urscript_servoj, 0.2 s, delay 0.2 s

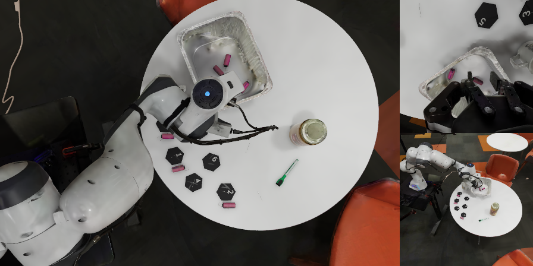R joints -30 45 41 -105 -36 145 -30, 668 121 166, 13 14 -98, -85 53 -4, 41. Camera 564 -71 1207, 2 9 -100, 96 -28 0
servoj([-0.5254, 0.7806, 0.7228, -1.8328, -0.6198, 2.5256, -0.5180])
rq_move(136)

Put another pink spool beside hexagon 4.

servoj([-0.4052, 0.9422, 0.7166, -1.6086, -0.5993, 2.4757, -0.5191])
rq_move(139)
